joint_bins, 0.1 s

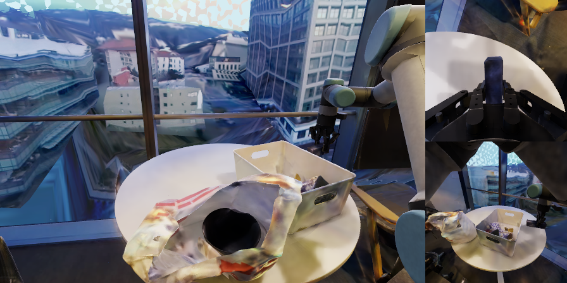R joints -219 -44 71 -117 -90 46, 668 -374 164, 0 0 -100, -100 -8 0, 27. Camera 59 521 543, 82 -44 -36, -47 -89 2

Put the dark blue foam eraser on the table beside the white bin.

127 132 130 122 128 127 1
